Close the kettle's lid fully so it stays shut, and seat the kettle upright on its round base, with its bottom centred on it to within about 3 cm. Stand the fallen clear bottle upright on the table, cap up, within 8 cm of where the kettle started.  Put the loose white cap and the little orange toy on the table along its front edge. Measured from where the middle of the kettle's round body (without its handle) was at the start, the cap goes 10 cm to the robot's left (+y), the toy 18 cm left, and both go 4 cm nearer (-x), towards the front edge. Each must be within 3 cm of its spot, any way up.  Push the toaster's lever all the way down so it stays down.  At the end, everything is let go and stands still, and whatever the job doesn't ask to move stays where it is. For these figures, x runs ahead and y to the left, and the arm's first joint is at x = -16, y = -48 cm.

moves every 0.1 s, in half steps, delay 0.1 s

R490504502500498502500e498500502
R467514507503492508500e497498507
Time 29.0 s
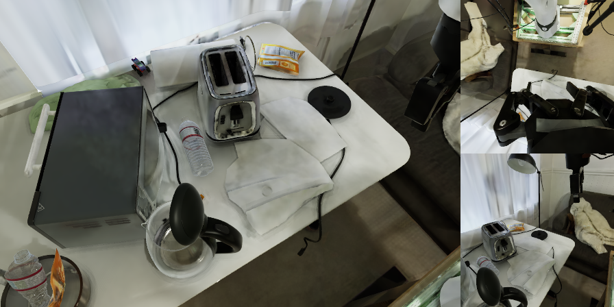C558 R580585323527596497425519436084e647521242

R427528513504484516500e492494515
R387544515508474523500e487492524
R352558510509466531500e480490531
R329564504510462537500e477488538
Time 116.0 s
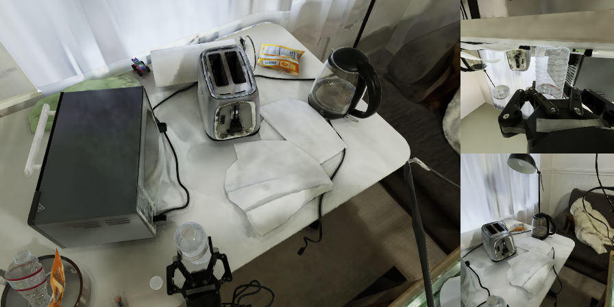C558 R482669301480493598402506481064e571581222

R486500490
R486500490
R486500490
R488500490
R493500491
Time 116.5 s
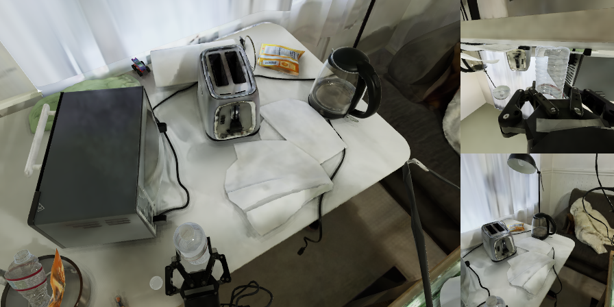C558 R481669300481493598402505481064e571582222

R495502493
R497502496
hold
hold
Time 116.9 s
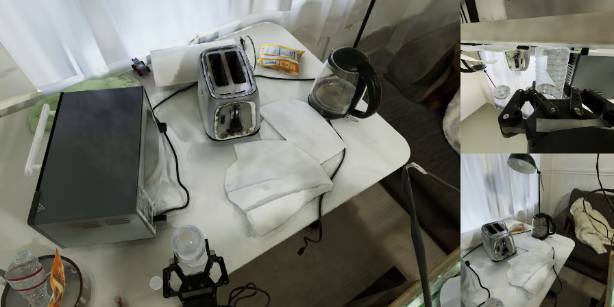C558 R480669299480492598402504481064e571583221

hold
hold
R500500502500500498520
R500500502500500498520
R500500502500500498520
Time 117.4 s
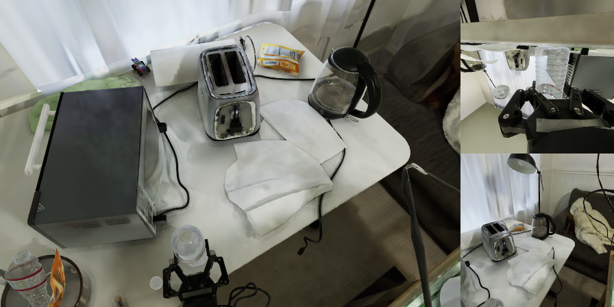C558 R480669299480492598402504481067e571584220

R502500502500500498514
R502500502500502500505
hold
hold
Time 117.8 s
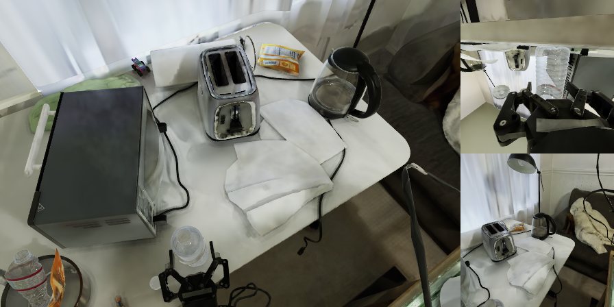C558 R480669299480492598402505481084e571584220

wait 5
R505500477
R508502458
R510502444
R511500450
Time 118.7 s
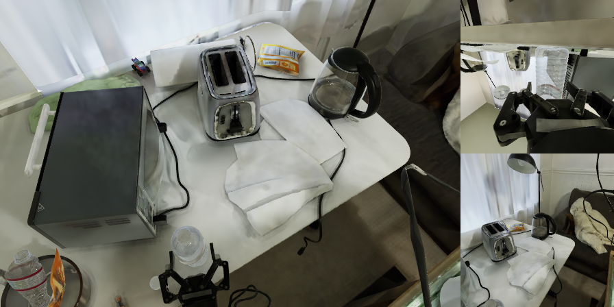C558 R481670298481493598402504481084e571584220

R513500452
R512498460
R513498464
R511498468
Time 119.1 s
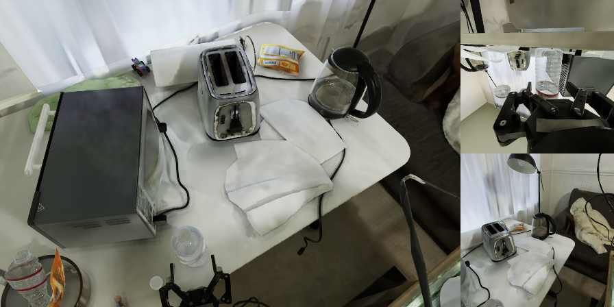C558 R482670292481493598402504481084e572584218

R509498468
R510498470e515506480
R510498470e515506478
R510498470
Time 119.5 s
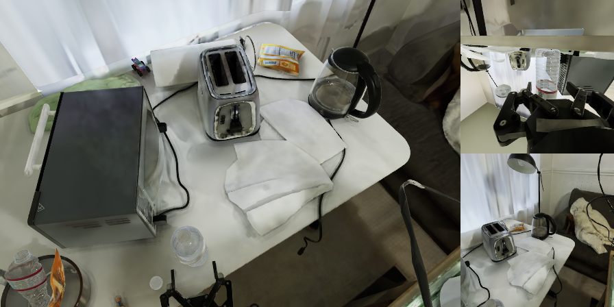C558 R482671288481494598402505482084e573584217

R505494477
R504492485
R503492491
R501490494
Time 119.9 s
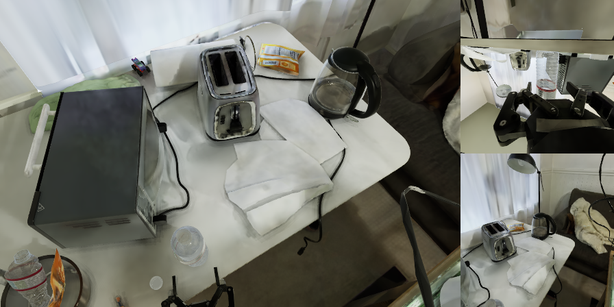C558 R483672286481494598402505482084e574584216

R501490494
R501490494
R501492494
R503496491
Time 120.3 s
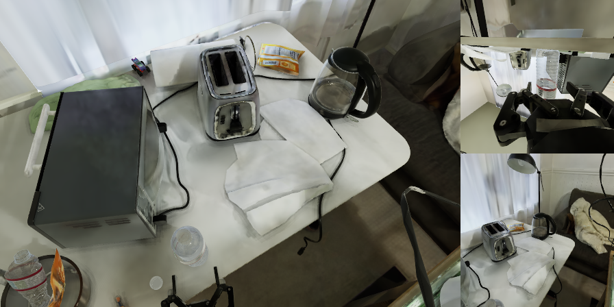C558 R483671286481493598402505482084e574585216

R503500491
R503502491
R503502491
R503502491
R503502491
R503502491e491488518
R503502491e476476540
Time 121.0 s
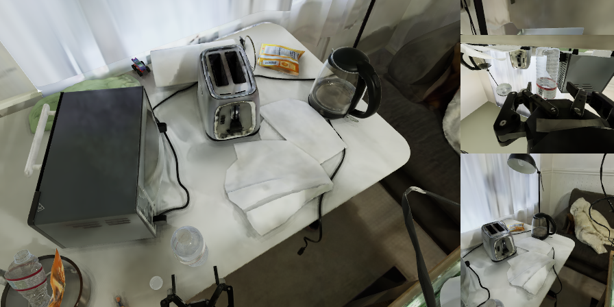C558 R483670286482492598402504482084e574585216

R500506490e466470556
R497508496
R493498507494498503500
R491488518492498503500
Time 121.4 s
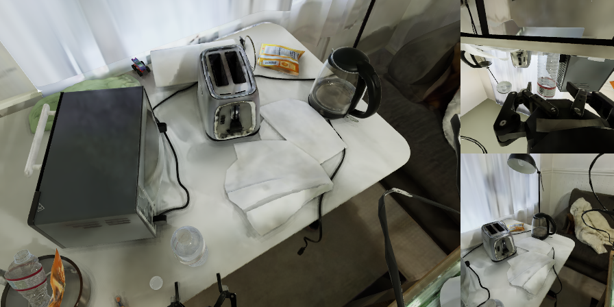C558 R485672283481490598402506482084e572585219

R489482522494500503500
R495486519
R502492514
R507500507
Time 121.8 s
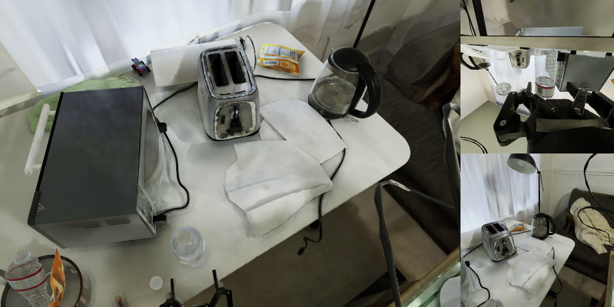C558 R482670285481492598402504481084e570582222

R510504498
R508506497
R503504495
R498500498
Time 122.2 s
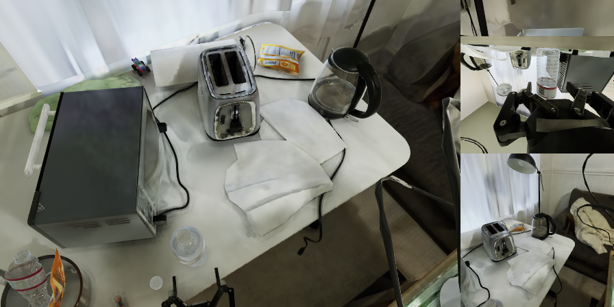C558 R484670285481493598402504482084e570581223

R496498499
R496498499
R496498499
R496498501
R496498501
R496500503
hold
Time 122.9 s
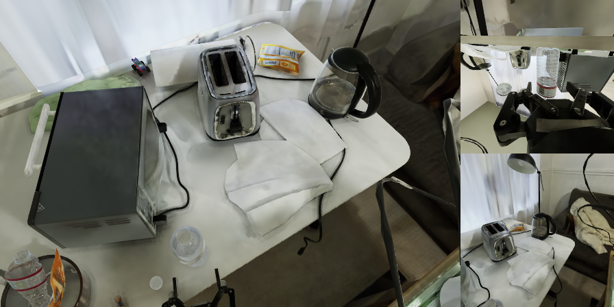C558 R484670285481492598402504481084e570581223

R498504502
R498506500
R498506500
R500506500
R500504500
hold
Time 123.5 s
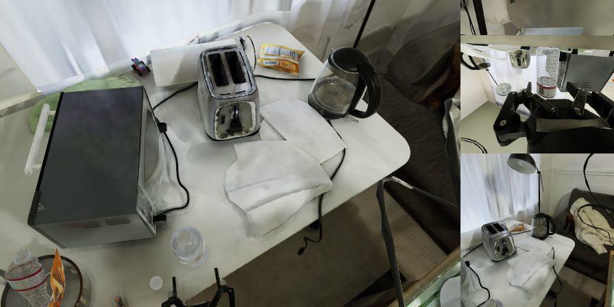C558 R484670285481492598402504481084e570581223

hold
hold
hold
hold
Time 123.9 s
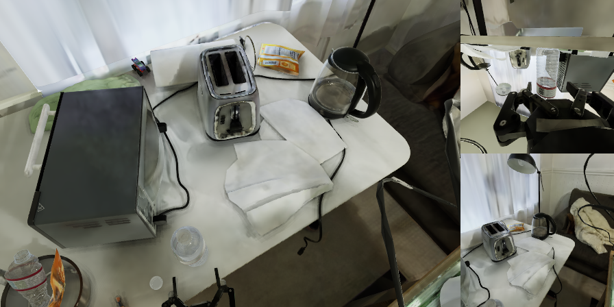C558 R483670285480492598402505481084e570581222

hold
hold
hold
hold
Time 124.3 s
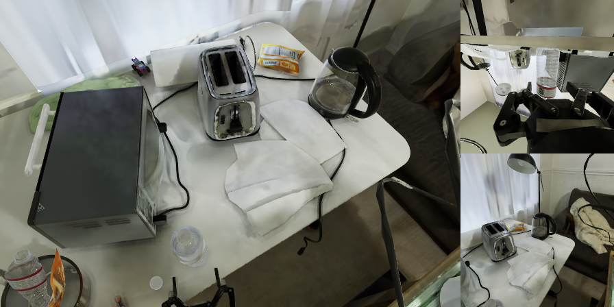C558 R483670285480492598402505481084e570581222

hold
hold
hold
hold
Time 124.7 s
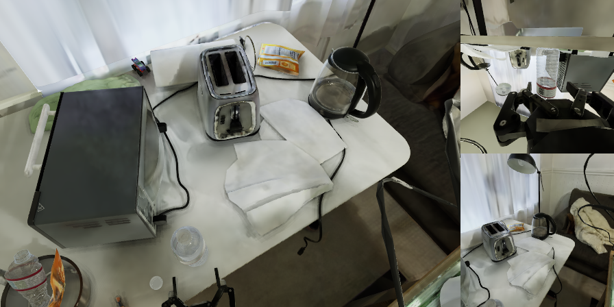C558 R483670285480492598402505481084e570581222

done
